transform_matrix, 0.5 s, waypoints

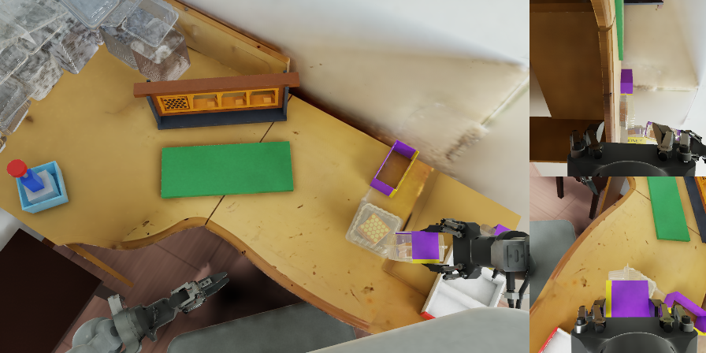R 252 -329 192, 36 34 -87, 93 -23 29, 58. L 319 46 25, 25 -97 0, 0 0 100, 71. Camera 115 8 1083, 36 -9 -93, -25 -97 0
right matrix: 0.101 0.928 0.358 0.252 0.911 -0.231 0.342 -0.329 0.400 0.292 -0.869 0.192; gripper: 0.058
left matrix: 0.967 0.002 0.254 0.319 0.254 0.002 -0.967 0.046 -0.003 1.000 0.002 0.025; gripper: 0.071

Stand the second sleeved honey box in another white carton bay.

right matrix: 0.557 0.769 0.314 0.191 0.719 -0.636 0.281 -0.443 0.416 0.069 -0.907 0.182; gripper: 0.055
left matrix: 0.967 0.001 0.253 0.320 0.253 0.003 -0.967 0.046 -0.001 1.000 0.003 0.026; gripper: 0.072
